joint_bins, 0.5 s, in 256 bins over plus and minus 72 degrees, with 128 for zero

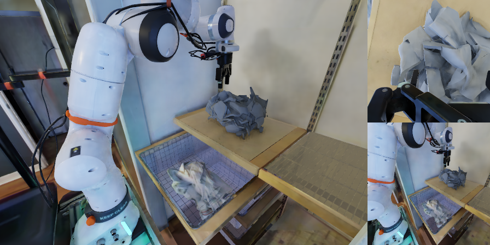R joints -14 24 29 -77 -13 98 88, 671 90 214, 0 -1 -100, 96 28 0, 88. Camera 11 -432 428, 52 72 -45, 79 -61 -7

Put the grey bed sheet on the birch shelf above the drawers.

128 123 128 132 130 119 127 255
